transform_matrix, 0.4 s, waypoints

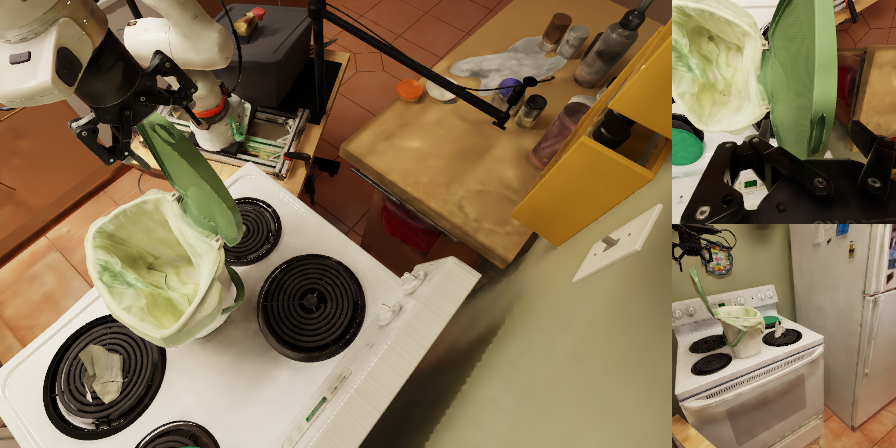R 265 -409 416, 18 10 -98, 48 86 17, 88. Camera 572 -672 826, -11 44 -89, 97 26 1
matrix: -0.859 0.482 0.176 0.265 0.502 0.859 0.101 -0.409 -0.102 0.175 -0.979 0.416; gripper: 0.088

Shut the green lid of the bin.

matrix: -0.769 0.426 0.476 0.203 0.593 0.753 0.285 -0.528 -0.237 0.501 -0.832 0.375
